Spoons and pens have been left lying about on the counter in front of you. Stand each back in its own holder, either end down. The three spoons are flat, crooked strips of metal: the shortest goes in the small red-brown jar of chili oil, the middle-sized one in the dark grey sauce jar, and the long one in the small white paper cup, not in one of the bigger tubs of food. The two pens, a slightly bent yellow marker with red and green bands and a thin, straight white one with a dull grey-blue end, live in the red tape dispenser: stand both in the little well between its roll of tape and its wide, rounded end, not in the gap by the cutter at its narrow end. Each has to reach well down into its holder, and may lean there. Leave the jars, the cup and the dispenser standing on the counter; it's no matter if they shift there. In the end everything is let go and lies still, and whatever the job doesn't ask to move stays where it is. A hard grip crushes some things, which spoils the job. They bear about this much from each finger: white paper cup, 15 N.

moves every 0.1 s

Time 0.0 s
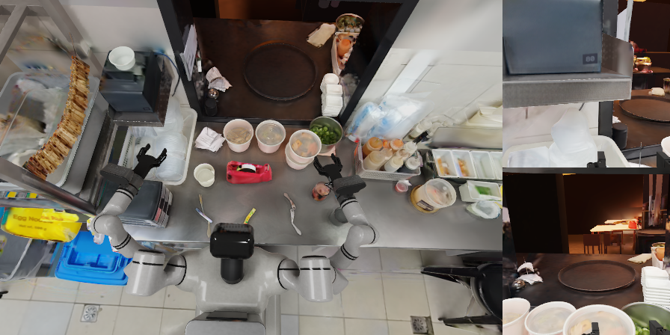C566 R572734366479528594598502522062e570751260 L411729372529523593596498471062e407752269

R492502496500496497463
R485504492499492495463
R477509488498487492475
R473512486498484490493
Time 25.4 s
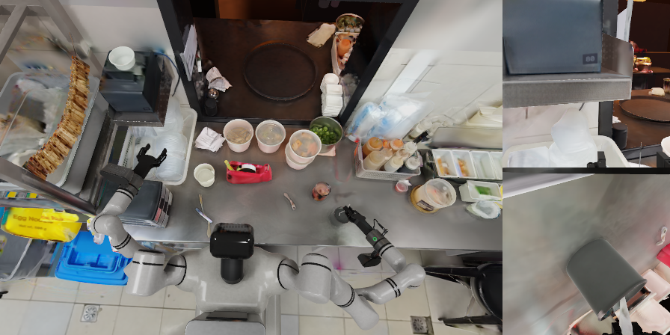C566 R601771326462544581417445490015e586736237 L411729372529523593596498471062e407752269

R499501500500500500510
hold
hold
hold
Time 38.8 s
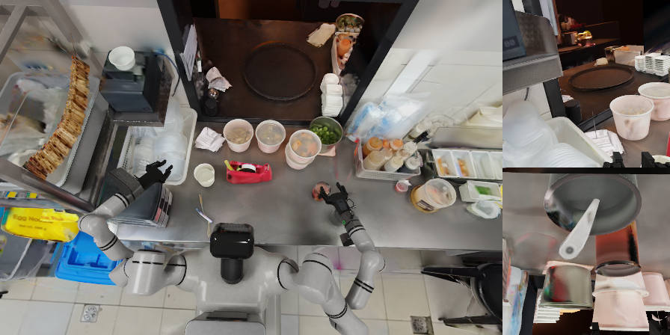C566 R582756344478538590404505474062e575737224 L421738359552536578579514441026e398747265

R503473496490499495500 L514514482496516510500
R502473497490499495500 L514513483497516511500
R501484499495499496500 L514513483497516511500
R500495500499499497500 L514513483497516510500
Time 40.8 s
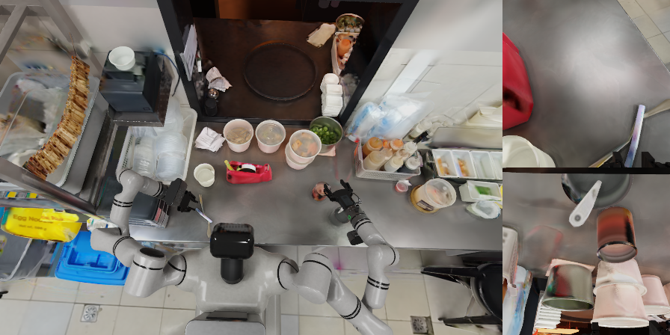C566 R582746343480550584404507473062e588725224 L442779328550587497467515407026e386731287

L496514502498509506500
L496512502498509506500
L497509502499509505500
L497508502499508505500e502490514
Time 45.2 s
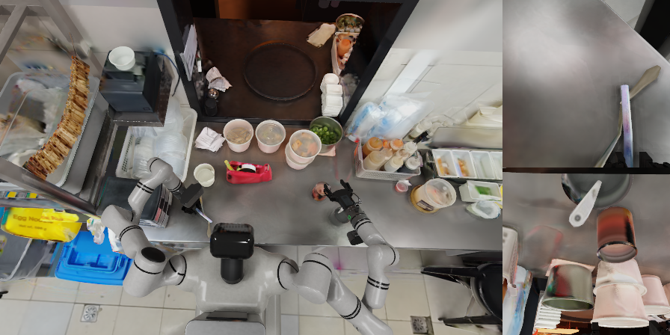C566 R582746343480550584404507473062e588725224 L442794327526594478437500422018e394727301

L503503501500500500491
L502503500
L501502499500500500487
L501502499500500500488
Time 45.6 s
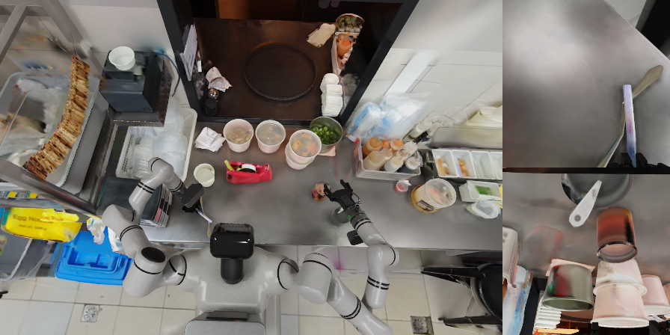C566 R582746343480550584404507473062e588725224 L443795327526594478437500422008e394727301

L501502499500500500493
L501502499500500500493
L502488501502501500493
L502474502504502500493
L504458508510507501493
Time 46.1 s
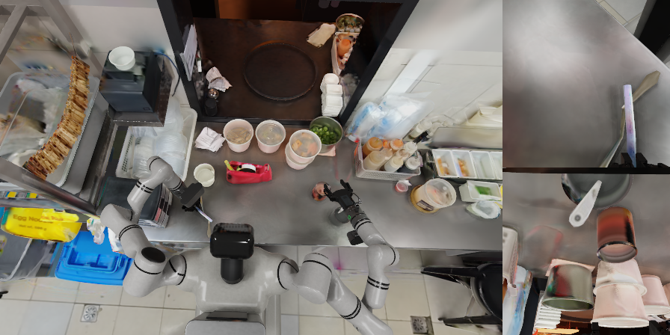C566 R582746343480550584404507473062e588725224 L444788328526595482435503424008e394724302

L506451512515510502493
L510448518517512502493
L510450521517512503493
L514454526517512503493e502462519
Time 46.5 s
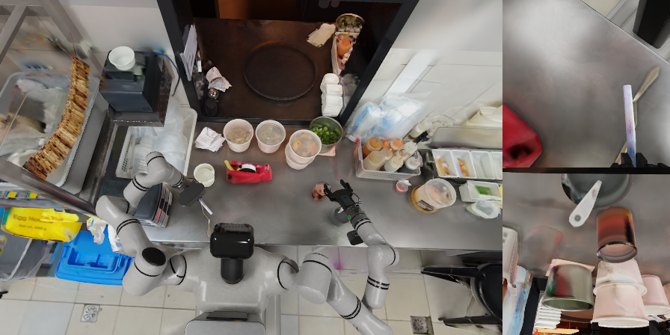C566 R582746343480550584404507473062e588725224 L448768335522598501423517438008e394714308

L516459529517511502493e503462516
L516465530518511501493
L516471527518511502493
L516477526517511502493
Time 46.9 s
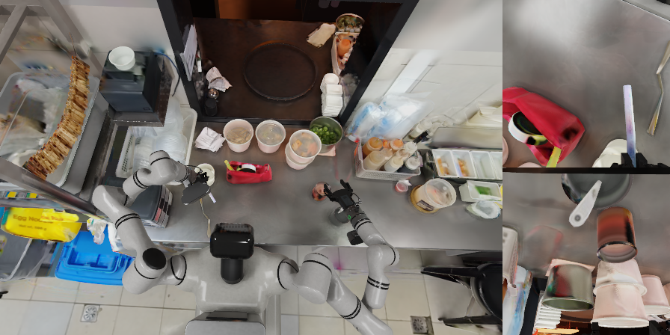C566 R582746343480550584404507473062e588725224 L454756345521596519415527454008e396704313

L517479526517511502493
L517481525517511502493
L519482525517512502493
L519485524517511501493
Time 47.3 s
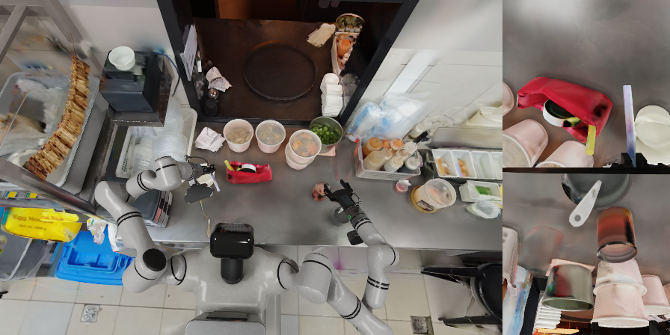C566 R582746343480550584404507473062e588725224 L462747357524588540408534480008e398702315

L519487523517511501493
L518490521516511501493
L518491521516511501493
L518493519516511501493
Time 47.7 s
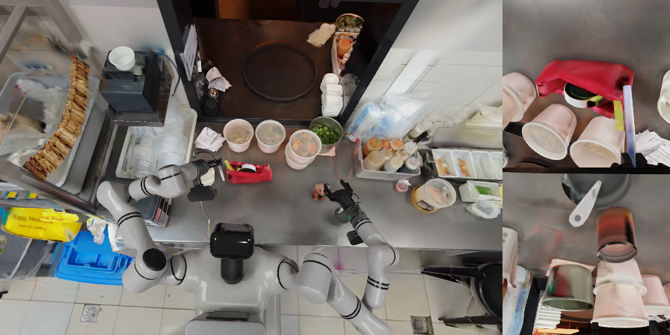C566 R582746343480550584404507473062e588725224 L469743365529579554406534500008e399703315

L518494517516511501493
L516496513516511501493
L515497511516511501493
L513499507516511501493
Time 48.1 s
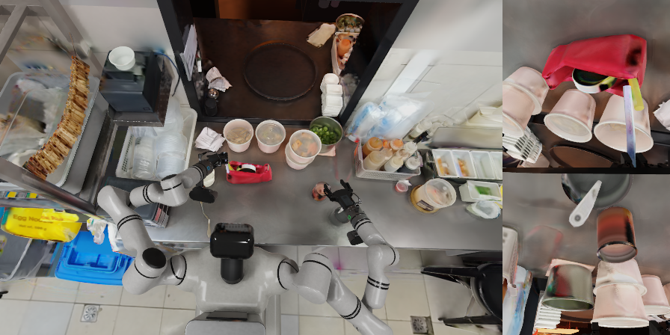C566 R582746343480550584404507473062e588725224 L476741371539563567408528527008e396710311

L512499504516510501493
L510500500516510501493
L509500499516511501493
L506501497516511501493
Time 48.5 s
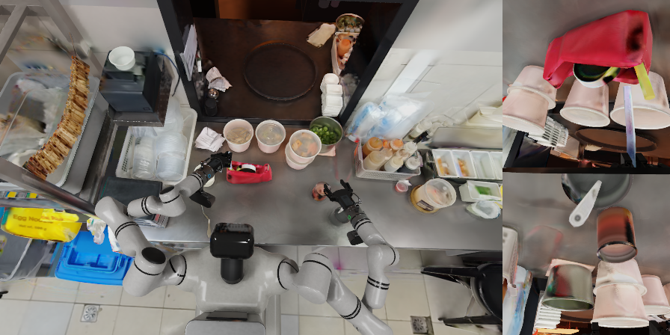C566 R582746343480550584404507473062e588725224 L480740372549547573413517547008e390719303

L505501495516510501493
L504503494513508500493
L504503495511508500493
L502504497509506500493
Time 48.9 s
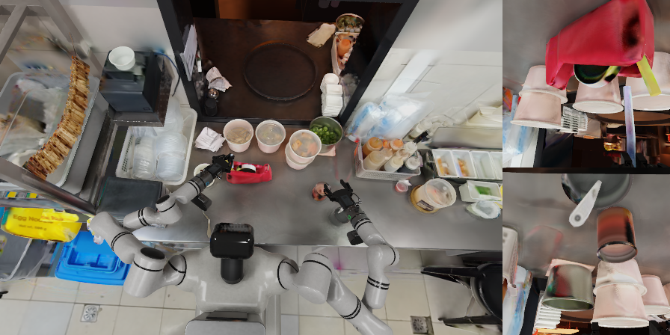C566 R582746343480550584404507473062e588725224 L482741370558534574420505560008e385726291

L500505498507504500493e499516477
L501506498505503500493e503518480
L502507498503502499493
L501504498
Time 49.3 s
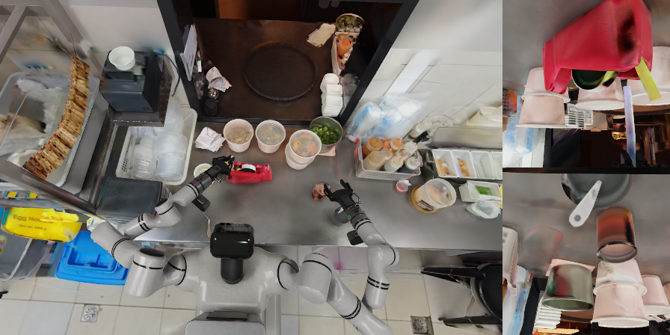C566 R582746343480550584404507473062e588725224 L483743369561529574423501563008e385731284

hold
hold
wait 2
L501502500
L501505501
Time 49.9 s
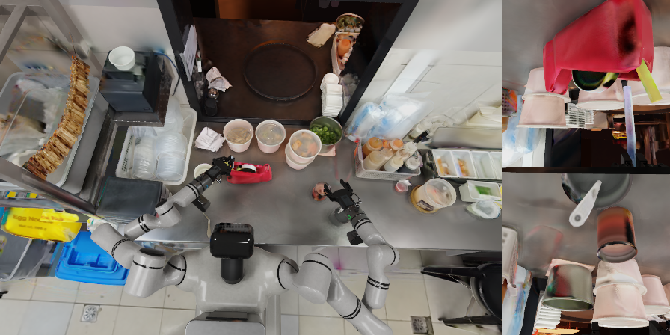C566 R582746343480550584404507473062e588725224 L483744369561528574423500564008e385732283

L501508501
L501508501e508513491
L501508501e509515489
L501509500
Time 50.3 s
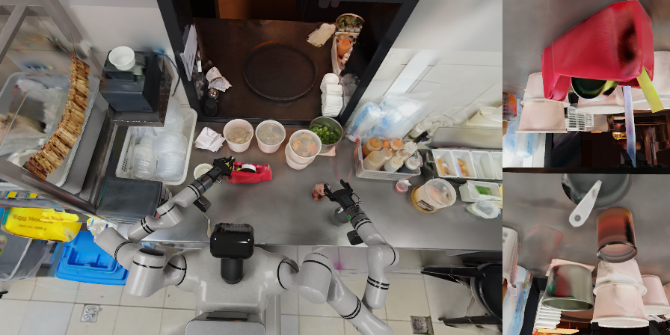C566 R582746343480550584404507473062e588725224 L483747369561528574423500564008e388736280

L500505500
L500505500
L500507500e507509492
L500509500e508511491
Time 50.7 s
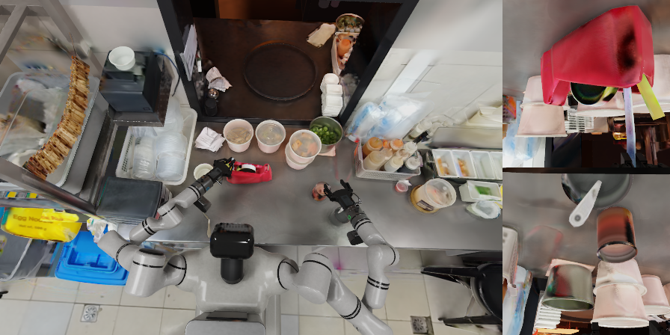C566 R582746343480550584404507473062e588725224 L483749369561528574423499564008e389738278

L501508500
L501508500
L501508500
L500508500
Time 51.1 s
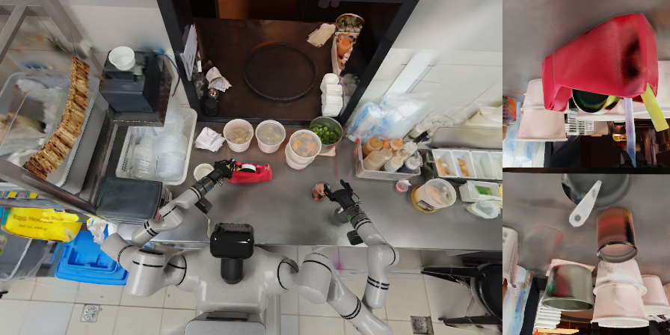C566 R582746343480550584404507473062e588725224 L484752369561528574423500564008e391740276

L500508500e507508492
L500508500e508509491
L501508500
L501508500
